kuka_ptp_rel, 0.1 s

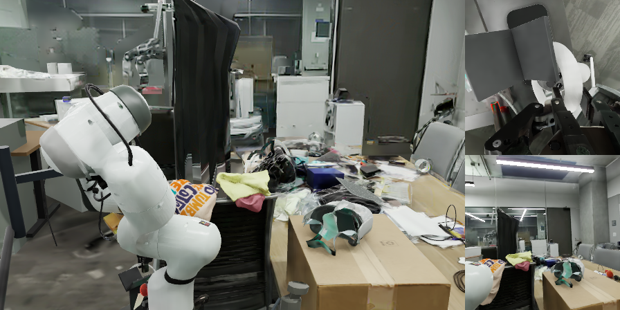R joints 28 -35 56 -171 47 139 51, 94 288 188, 0 0 -100, 20 98 0, 22. Camera -526 -789 878, 66 71 -26, 73 -68 0

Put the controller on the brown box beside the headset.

PTP_REL {A1 -0.12, A2 -0.18, A3 -0.08, A4 0.31, A5 -0.29, A6 -0.42, A7 0.20}
GRIP(0.1)
